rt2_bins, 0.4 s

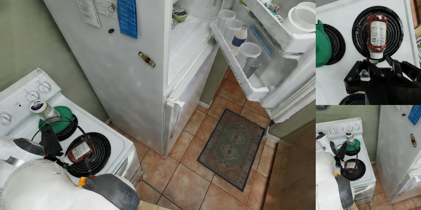R 209 534 72, 17 -15 -97, -59 -81 3, 65. Camera 130 35 878, 53 14 -84, 26 -97 0

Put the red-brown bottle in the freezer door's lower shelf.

0 130 127 115 129 128 129 62
